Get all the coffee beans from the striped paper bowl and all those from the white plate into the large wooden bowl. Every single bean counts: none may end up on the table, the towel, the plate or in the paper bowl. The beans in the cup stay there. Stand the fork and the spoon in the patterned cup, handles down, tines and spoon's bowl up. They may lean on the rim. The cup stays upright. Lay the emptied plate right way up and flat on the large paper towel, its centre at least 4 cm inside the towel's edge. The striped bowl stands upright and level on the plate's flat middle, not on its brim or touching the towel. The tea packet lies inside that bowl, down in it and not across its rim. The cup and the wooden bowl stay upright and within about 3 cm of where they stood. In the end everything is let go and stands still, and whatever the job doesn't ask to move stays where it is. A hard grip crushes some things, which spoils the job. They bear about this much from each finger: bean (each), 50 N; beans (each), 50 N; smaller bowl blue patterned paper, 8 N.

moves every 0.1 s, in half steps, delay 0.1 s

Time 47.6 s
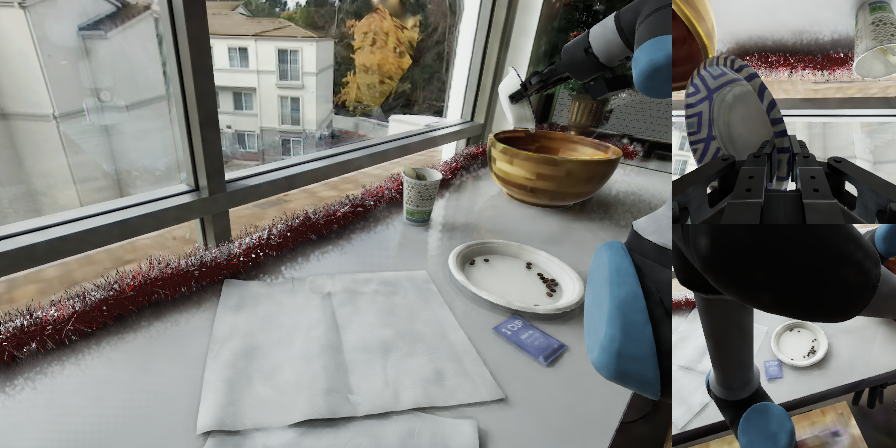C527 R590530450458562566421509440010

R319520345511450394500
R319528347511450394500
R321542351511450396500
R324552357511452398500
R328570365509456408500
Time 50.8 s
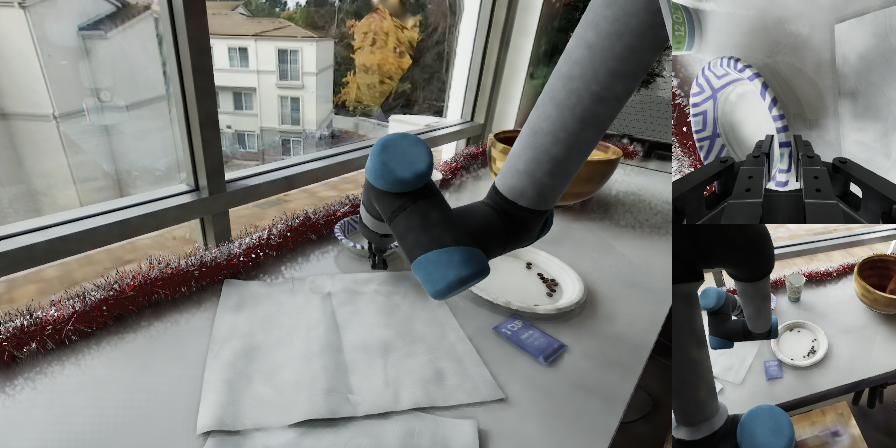C527 R520593403502578563497563422017

R536406425502536498500
R565410410502566498508
R589416399504590498508
R615442394506614496508
R633466392508628496508
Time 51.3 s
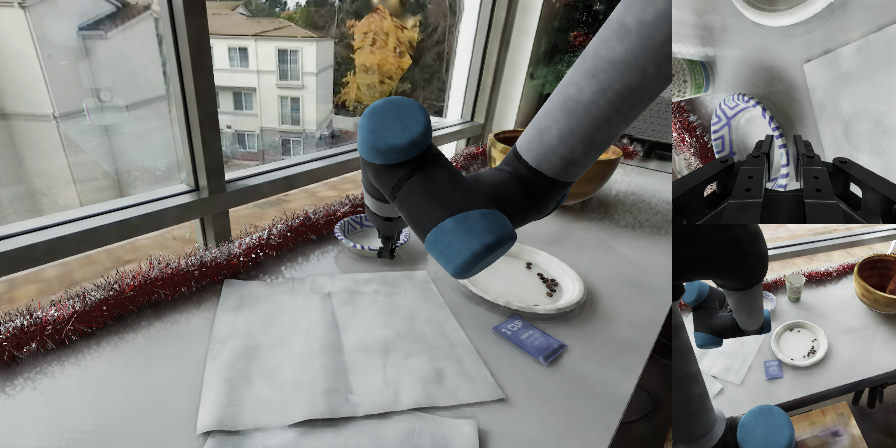C527 R527581392519578560479562425019

R635492404510628494500
R630510416510622494500
R604520437508600494500
R581524456508578496500
R551516474506552498500
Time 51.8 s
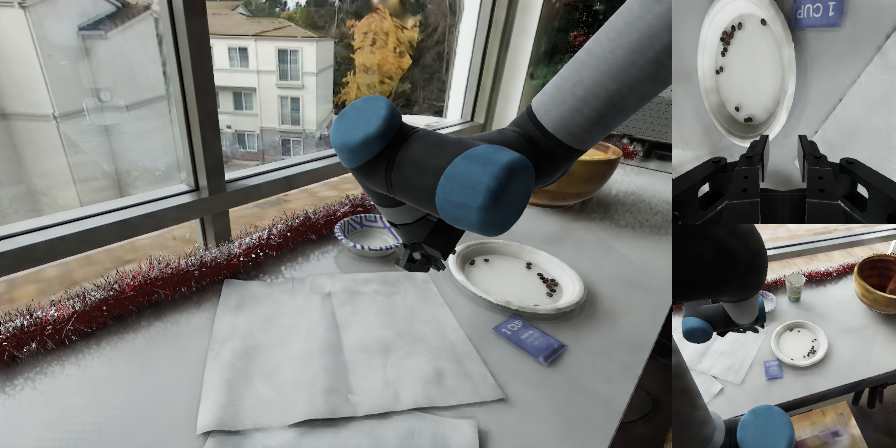C527 R546581378553576539441565453024

R530510487504532498500
R516504494502516500500
R508500498500508500500
R504500500
hold
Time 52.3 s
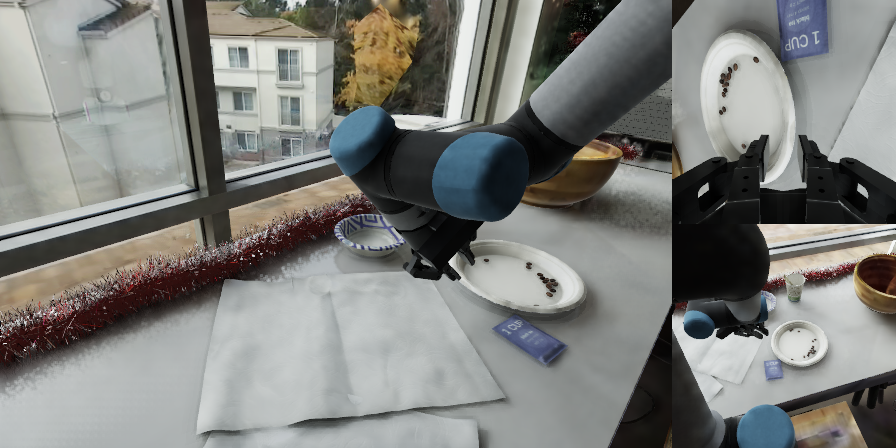C527 R551583375560574530434567465024

hold
hold
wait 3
R502504504
R506510506
R514526510
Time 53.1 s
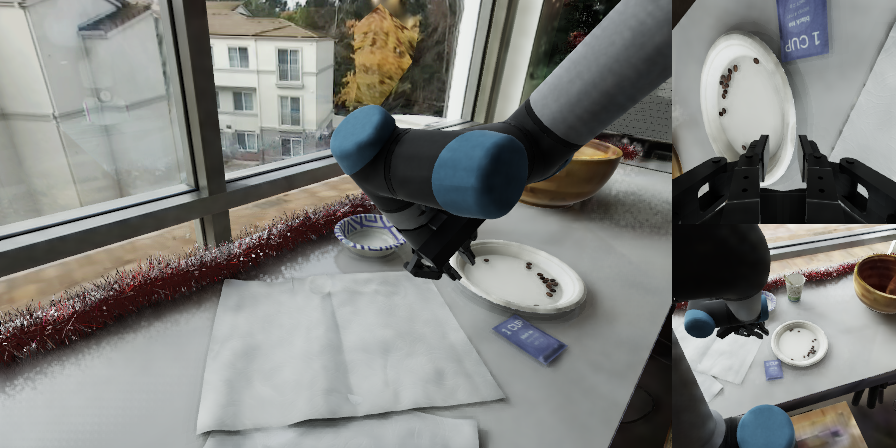C527 R551583376560575530434567465024

R520540511
R528552515
R535558517
R537554517
R536546515
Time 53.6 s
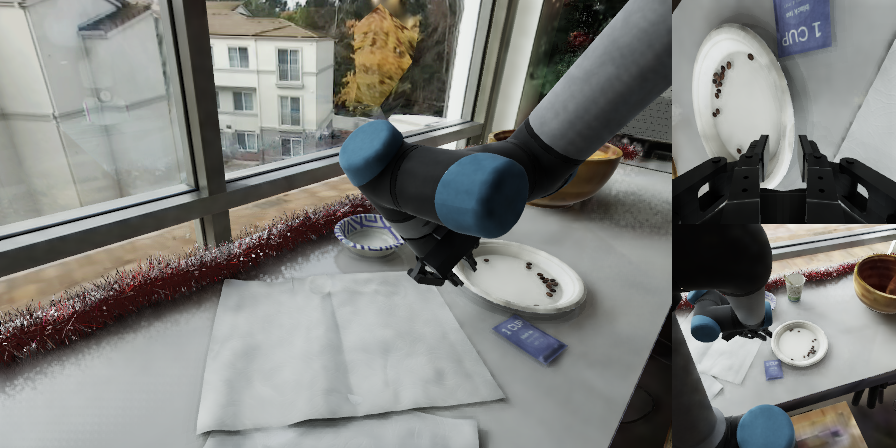C527 R554588378559575530433566466024

R532536513
R528526511
R522518507
R518514505
R512510502
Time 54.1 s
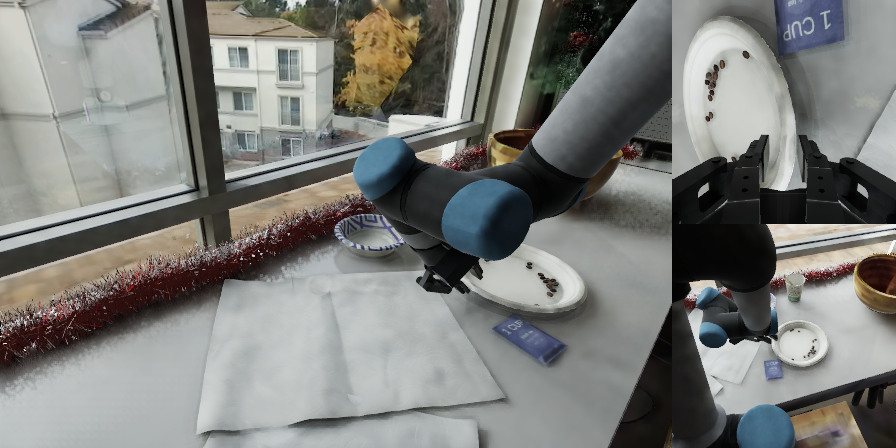C527 R558593380559575530433566466024

R510508500
R506506498
R506504498
R504504498
R504504498
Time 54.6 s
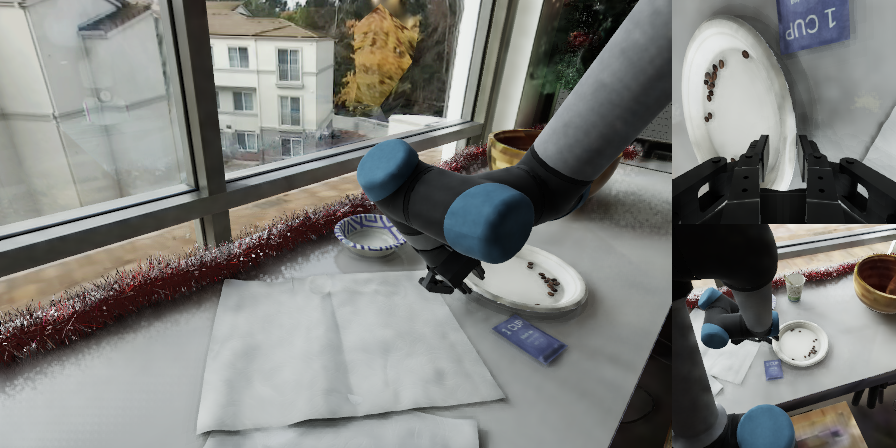C527 R559594381559575530434566466024

R504504498
R502504498
hold
hold
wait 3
R500498500502500500476
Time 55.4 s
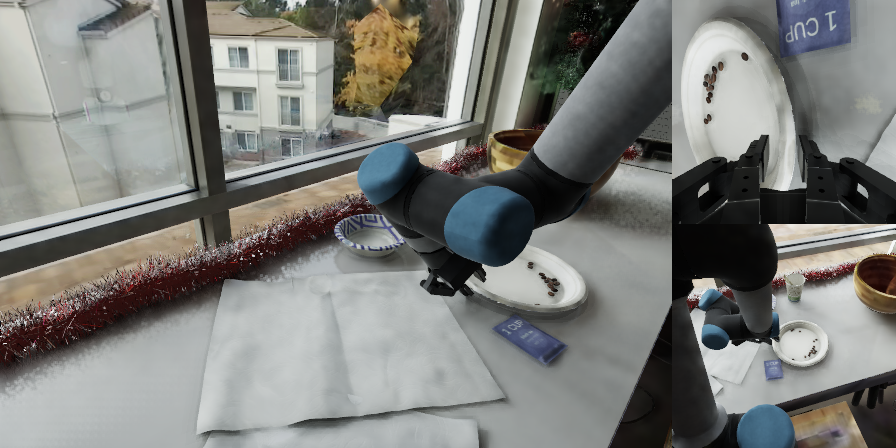C527 R559594380560575530434567465024

R502498502502500500476
R502498502502500500476
hold
R502500500500500500484
R500500500500500500487
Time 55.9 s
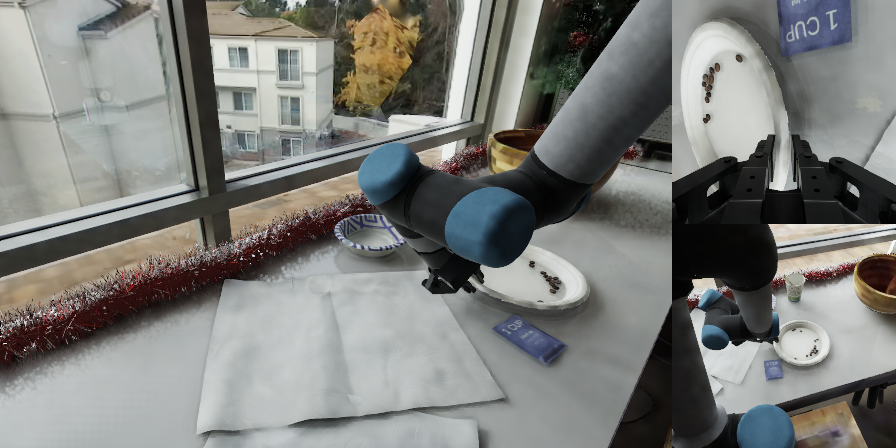C527 R559594381560574530434567466013

R500496500500500500487
R500490500500500500487
R502472506
R502456512
R507430532500502502490
R511410548
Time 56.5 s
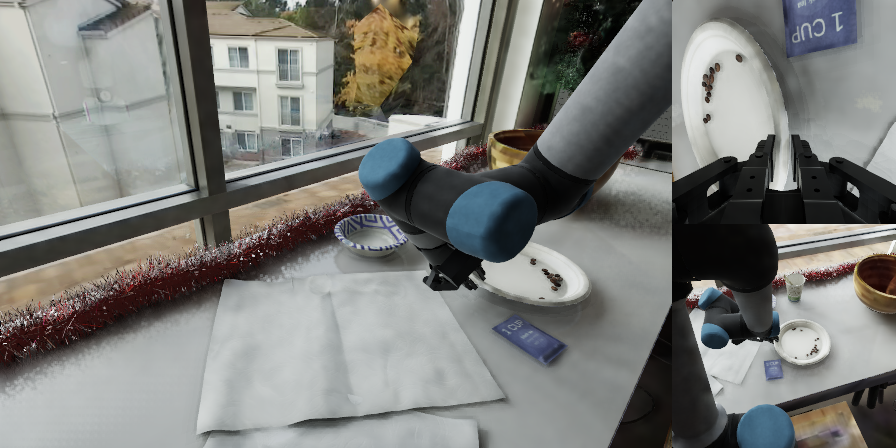C527 R560592381560574530434567466013

R518388575500504504490
R525372595500504504490
R532364623498506506490
R538362645498506506490
R545366663498508506490
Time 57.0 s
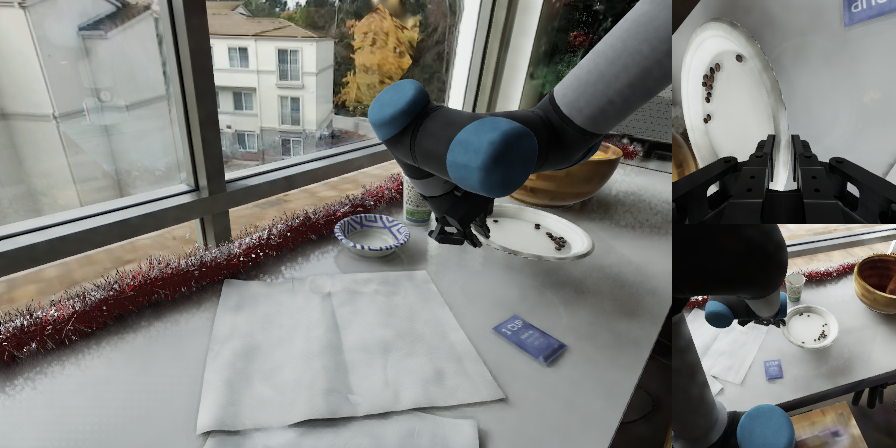C527 R563576393559575529432566467013

R549370675500508506490
R552378685500508508490
R554384690500508508490
R556394696500508508490
R558402698500508508490
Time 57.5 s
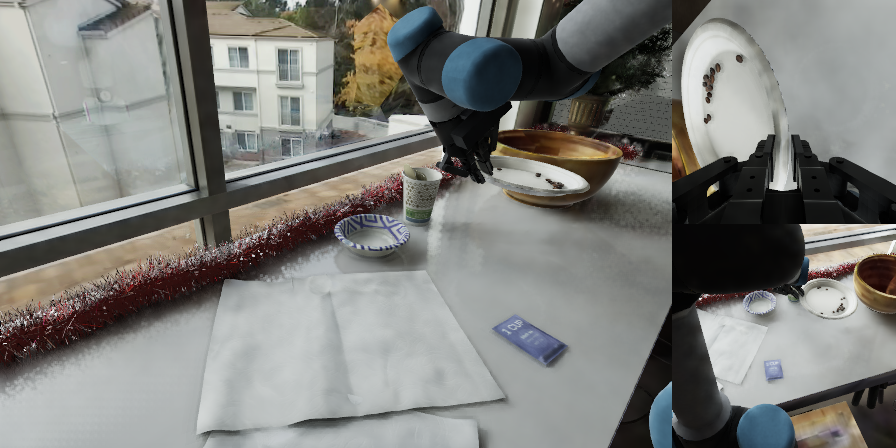C527 R570557419558577526429563469013

R560412702500506506490
R560420704498506506490
R560436706498506506490
R560450706498508508490
R556470694498508508490
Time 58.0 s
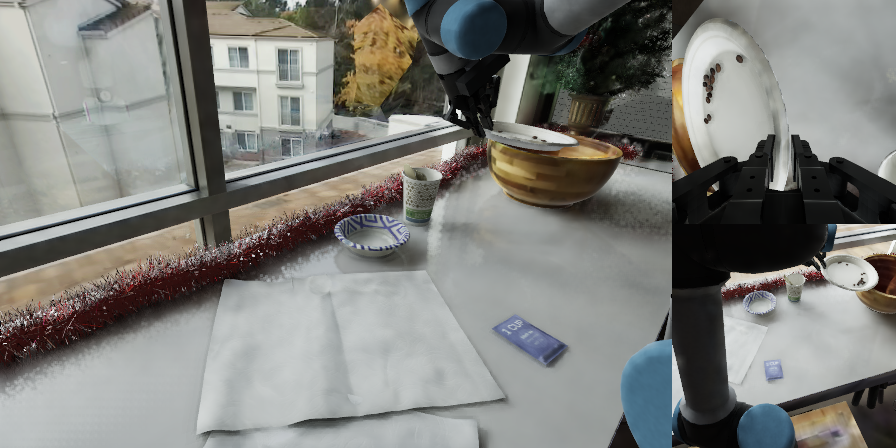C527 R578544449556579524426561472013

R552488683500506506490
R545504655500506506490
R538516631500504504490
R529524597
R520528571
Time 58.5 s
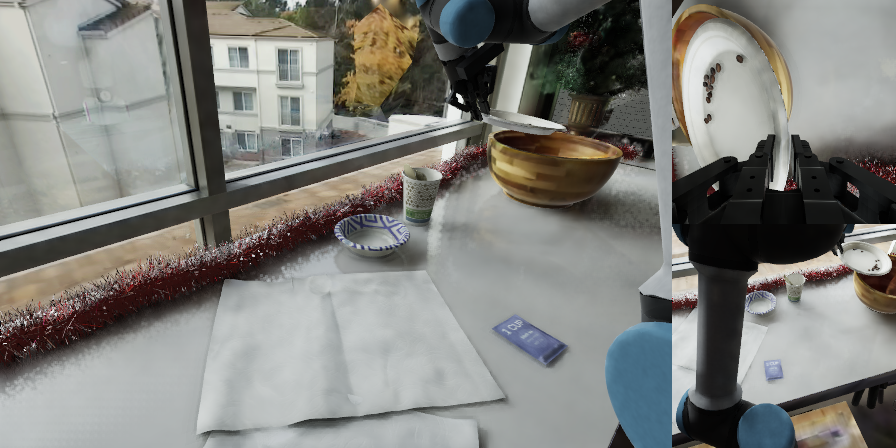C527 R586543475555581522423559475013

R513522546
R507516526
R502508514
R500504508
R500502504
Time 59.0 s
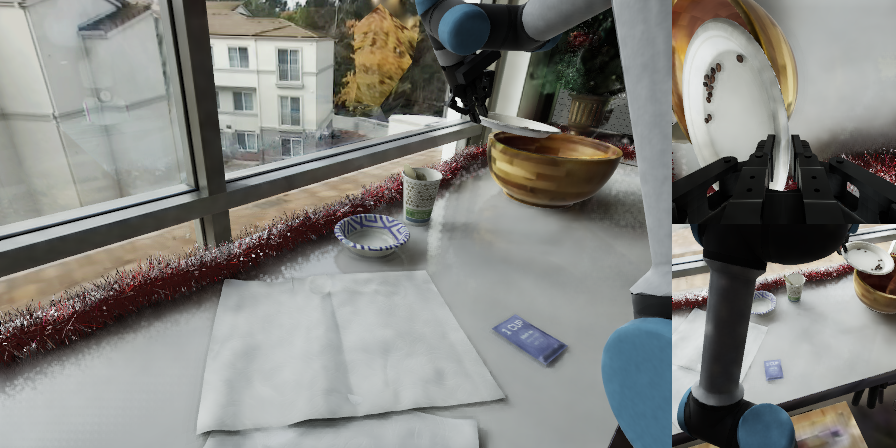C527 R588546482554581522423558475013

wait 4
R508498502500502506490
R516496502498502512490
R538494503499502524490
R556488504497502536490
R572476506498500550490
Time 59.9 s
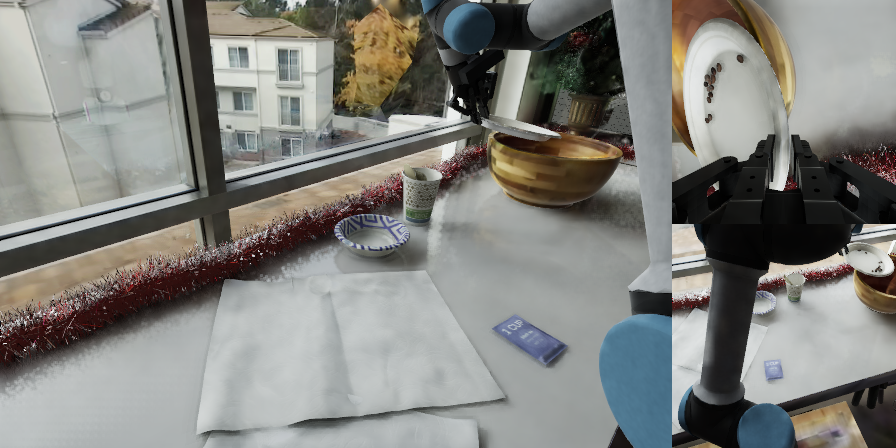C527 R590546483550584521420554475013

R584466507496500562490
R586454505496500570490
R582444505496500574490
R576434504496500576490
R570426504498500576490
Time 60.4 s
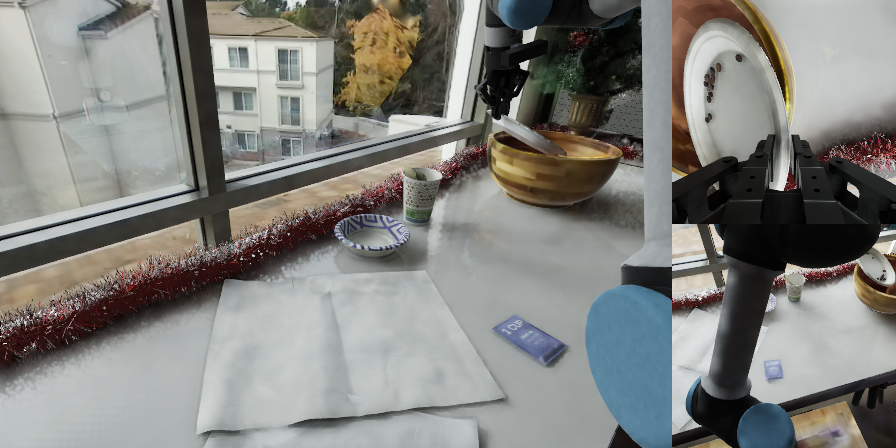C527 R602543484521596518407525474013

R568424502498502576490
R566422502498502576490
R568422502496502578490
R570426504496500578490
R574432504494500578490
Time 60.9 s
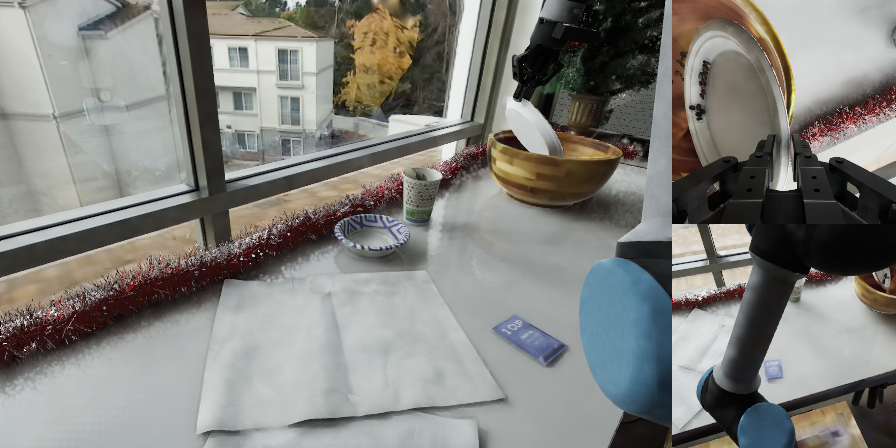C527 R612533485481597516404486474013

R580436504494500578490
R580446504496502572490
R578452504496502568490
R566464504498502554490
R554474502497502542490
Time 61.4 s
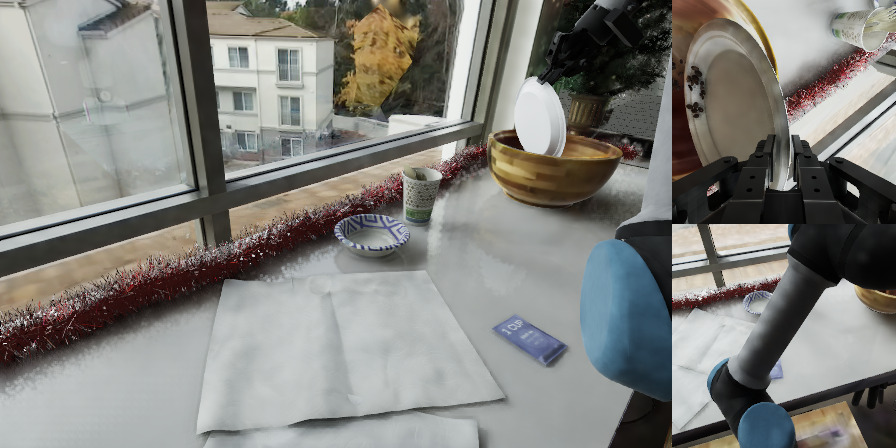C527 R624524486446583513417450475013

R536484503499500528490
R522490501498500516490
R510496500498500510490
R504498500
hold
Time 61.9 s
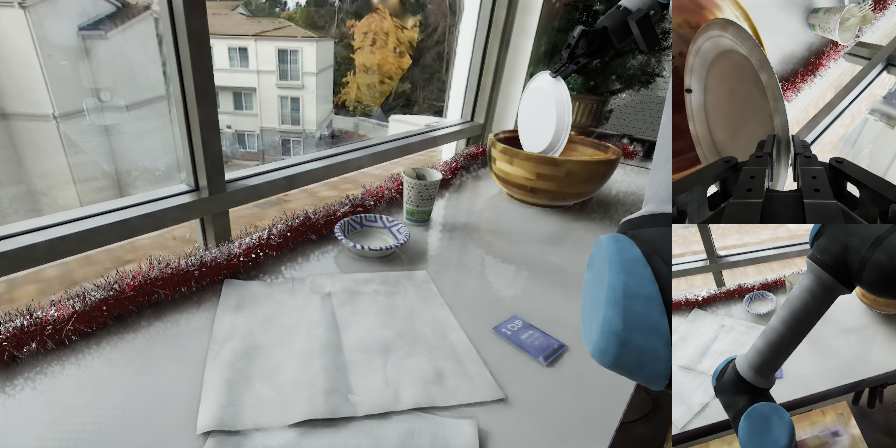C527 R629522486434574513425438476013

hold
hold
hold
hold
hold
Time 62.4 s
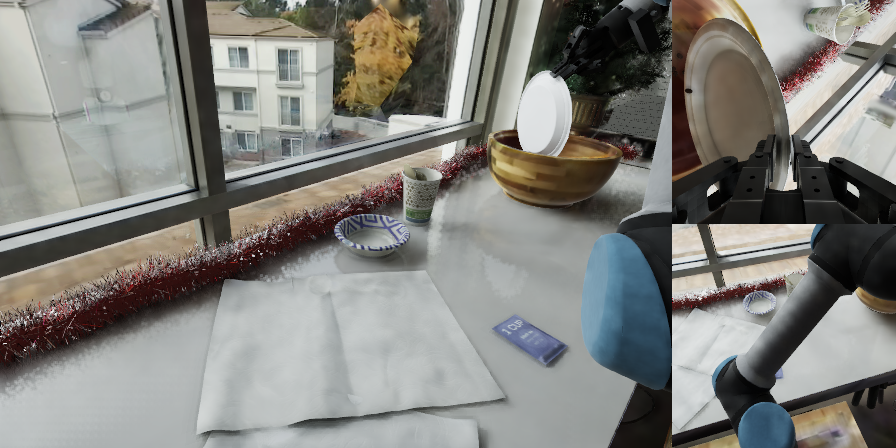C527 R630522486433573512426437476013

hold
R506496496500502504490
R512492492500504508490
R525484481501506518490
R537474473501510528490
R547464465499512536490
R555458460499514542490
R555464464499514538490
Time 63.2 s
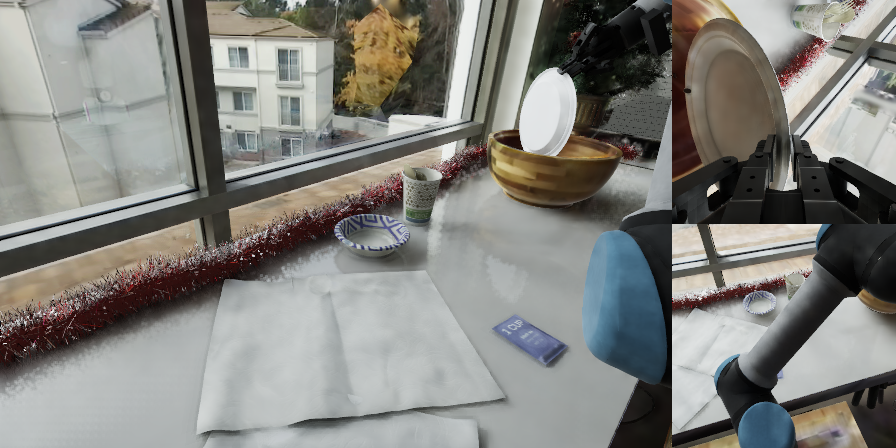C527 R632519484427567514432430478013

R500500500500500500490
hold
R498508506
R500506506500500494490
R498502506
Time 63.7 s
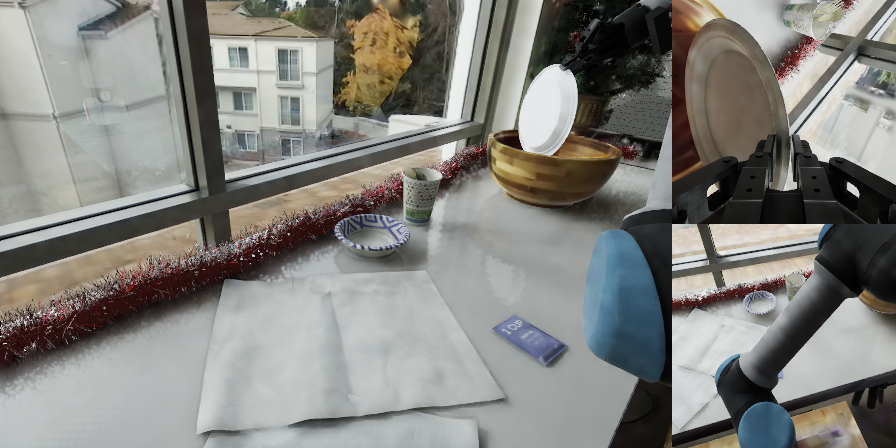C527 R632518483425565515434428478013

R492506508
R492504506
R492504506
R494504504
R496504502
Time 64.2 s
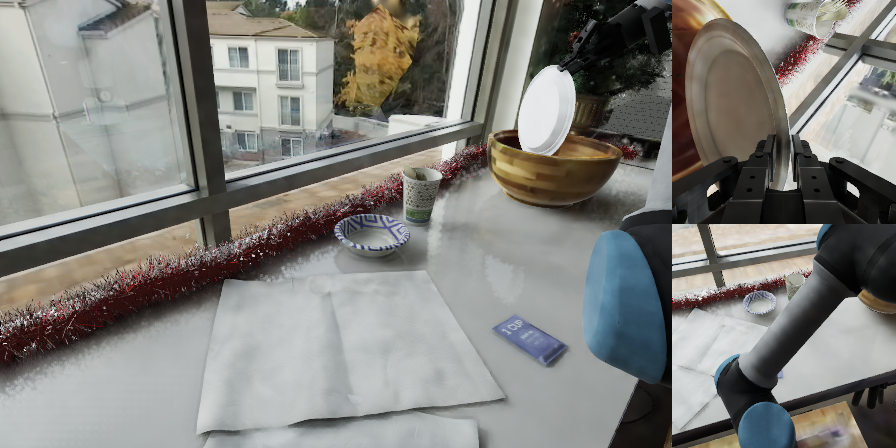C527 R631518484426566515433429479013

R496502502
hold
hold
hold
hold
hold
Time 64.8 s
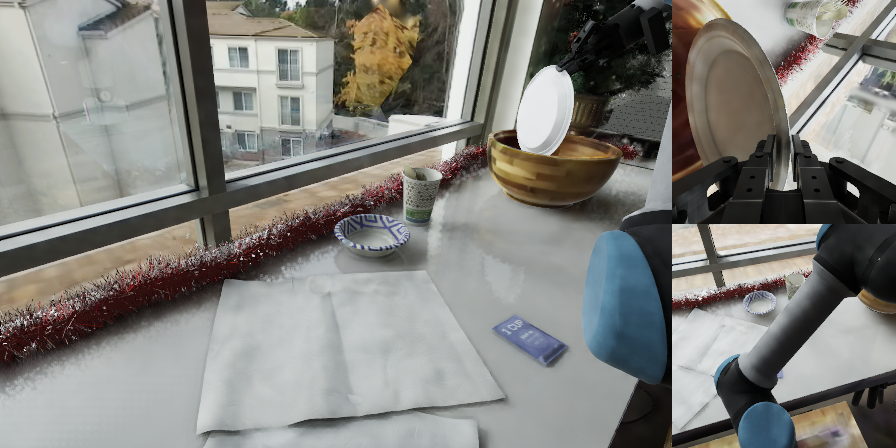C527 R631519484426566514433429479013

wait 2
R496496502500498496490
R492490506502496490490
R480472497501492480490
R470454487503486472490
R450434451503476462490
R434416420505468454490
R412418379506460450490
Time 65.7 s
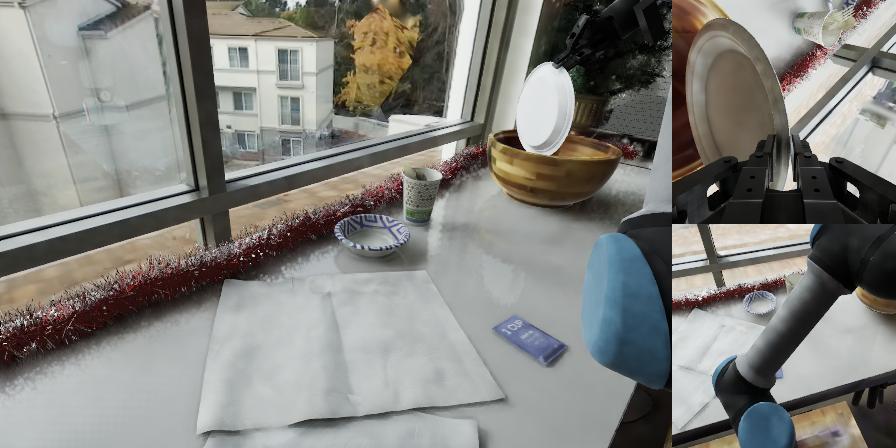C527 R627516483433573510427437474013

R393428347508456448490
R375450326512452448490
R362470314514450450490
R352492310518448449490
R346508309521448451490
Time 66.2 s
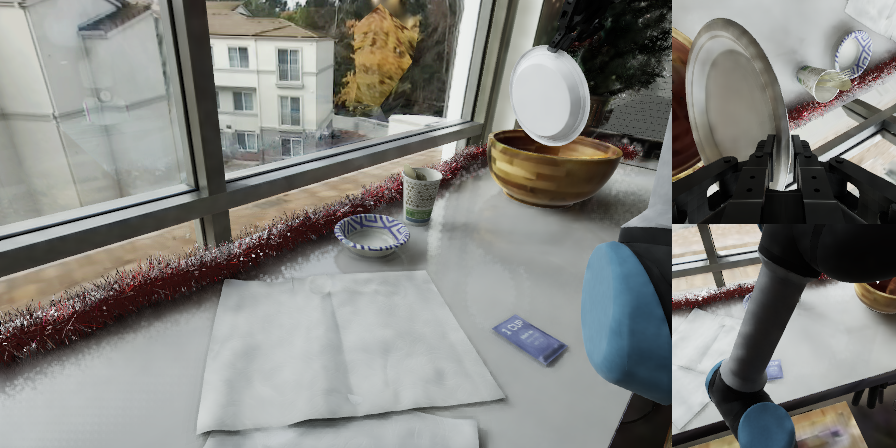C527 R611507461453588500421458455013

R344522311523448451490
R342530313525448453490
R340538315529448455490
R340544317531448457490
R338550319535448459490
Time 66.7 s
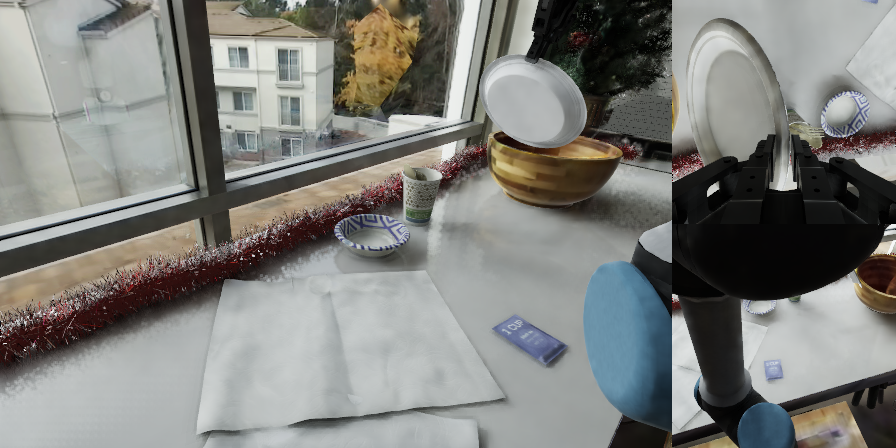C527 R587511433476597501430484431013

R338554321537448461490
R339560323539448463490
R341564325541448465490
R341568327543448469490
R341570329545448471490
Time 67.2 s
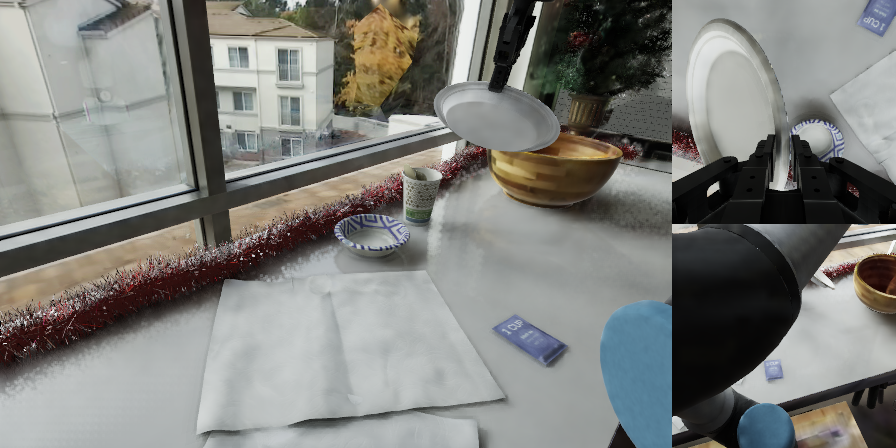C527 R562520407495599515451511413013

R341574331545448475490
R341576331547448477490
R343580333549448480490
R343584333550448484490
R347590333552448488490
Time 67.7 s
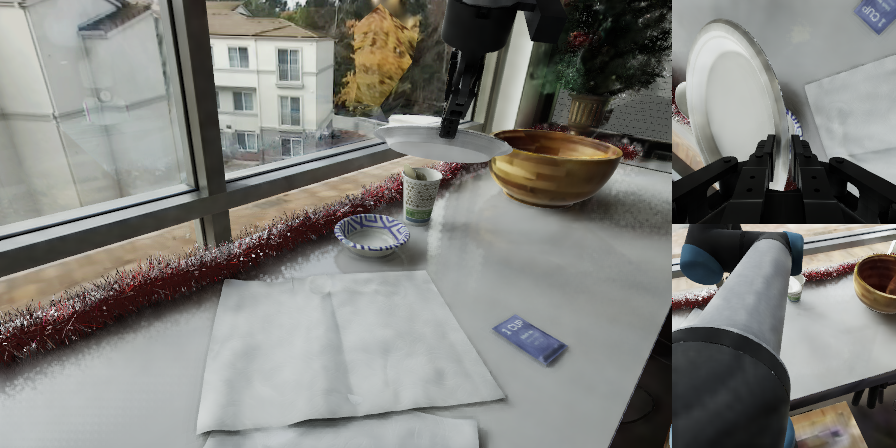C527 R537532382501593538479537409013

R349594335552448490490
R361606338552450494490
R371618342550452496490
R399630351542458499490
R424640360536464501490
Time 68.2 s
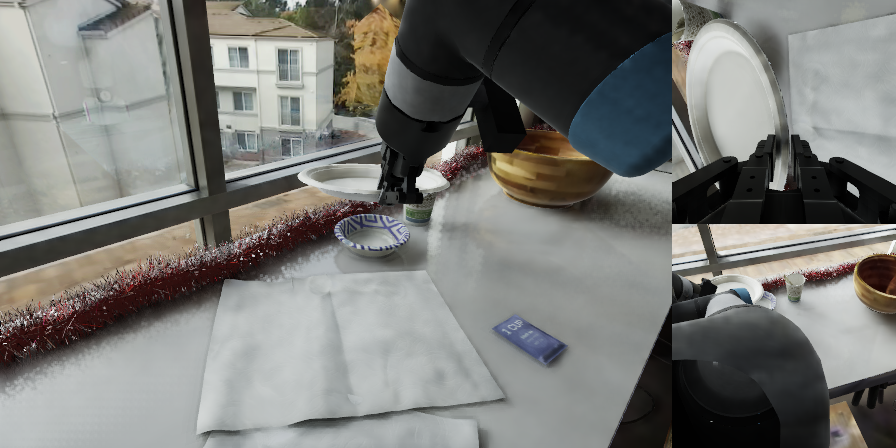C527 R514548358493580560505560420013

R456646377526474501490
R483650390518482501490
R499648408510490500490
R510646420506494500490
R512638436
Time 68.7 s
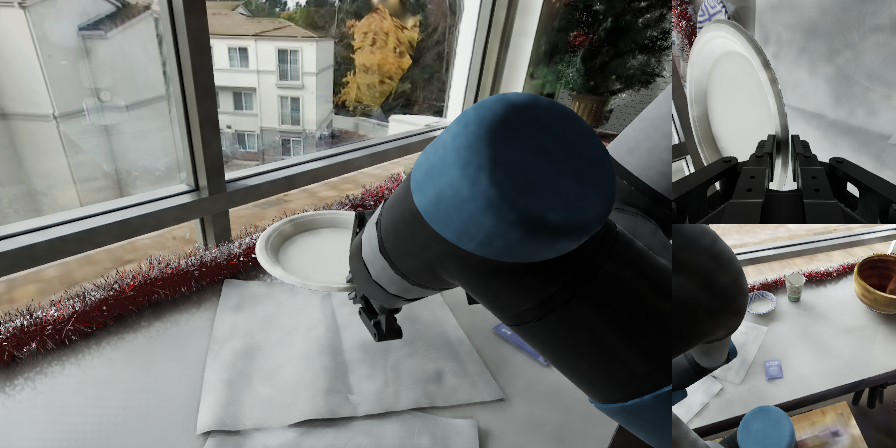C527 R507571340484571568515570430013

R512630448
R511610462
R509592472
R505566482
R504546488
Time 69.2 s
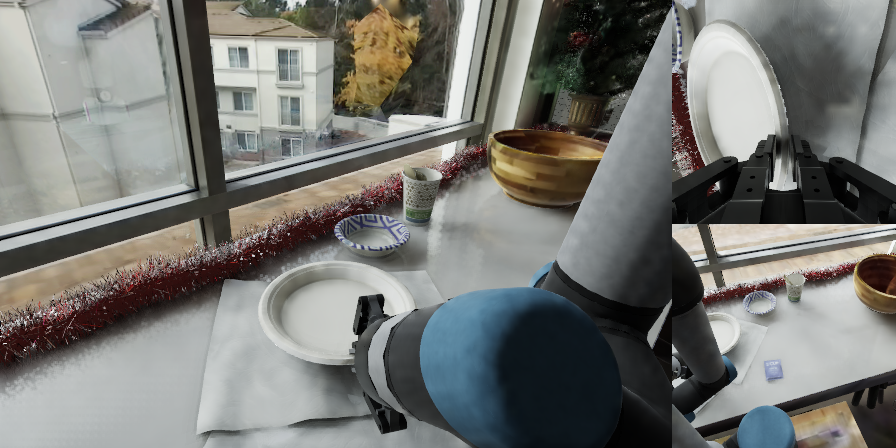C527 R509589332483571569516571431013

R502528494
R500514498
R500506500500500500514
R500502500500500500512
R498500500500500502512
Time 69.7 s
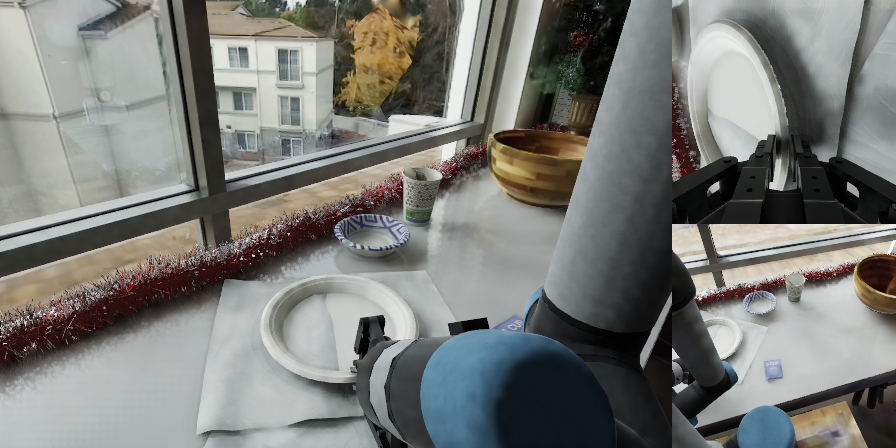C527 R509594331484571569516571431013

R498500500500500502512
R498500500500500502510
hold
hold
hold
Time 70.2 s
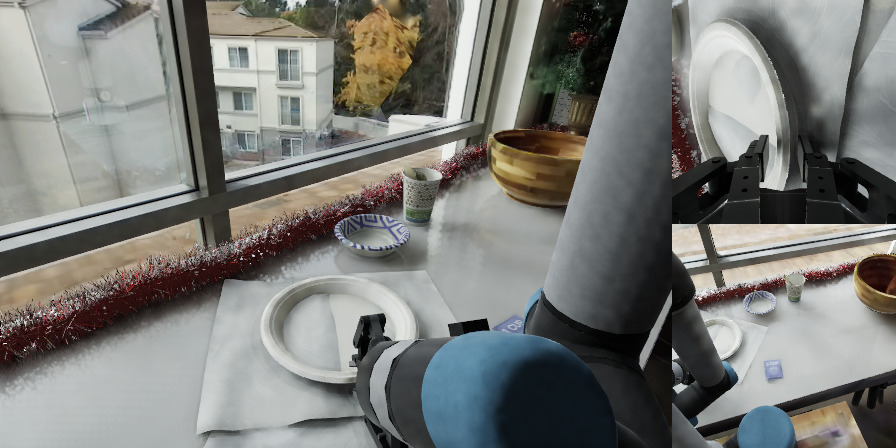C527 R509594331483570569516571431025

R502498496
R504494492
R507486482
R511478472
R513460470
R515442468
R516424498500504498500
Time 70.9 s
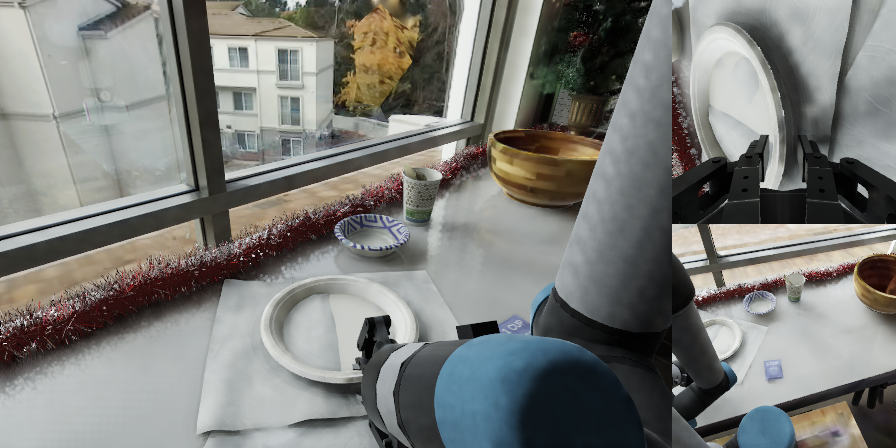C527 R510592328483571569515571431024

R517410526498506498500
R520410579496510498500
R522414623496514498500
R523430663494518498500
R524444691494520498500
